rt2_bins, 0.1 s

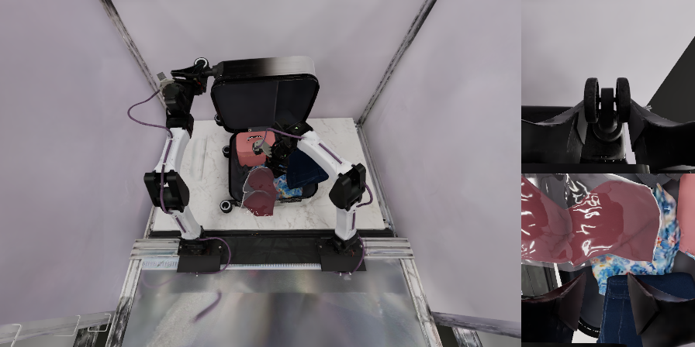R 289 -27 195, -11 51 -85, 99 -2 -14, 56. L 561 249 494, 95 -15 26, -26 -2 96, 47. Camera -169 13 963, 50 3 -87, 0 -100 -3

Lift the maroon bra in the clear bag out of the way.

0 128 130 126 127 129 128 87 128 128 128 128 128 128 144
